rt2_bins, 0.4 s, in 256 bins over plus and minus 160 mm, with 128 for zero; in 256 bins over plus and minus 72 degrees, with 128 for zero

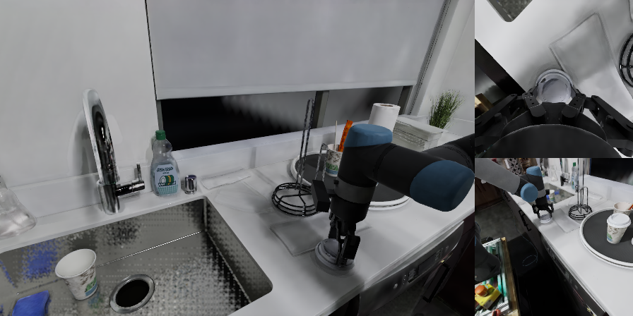R 429 184 39, -1 0 -100, 85 -53 -1, 72. Camera 141 580 459, 84 -36 -41, -38 -92 4

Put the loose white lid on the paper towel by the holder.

0 129 127 128 128 128 127 45
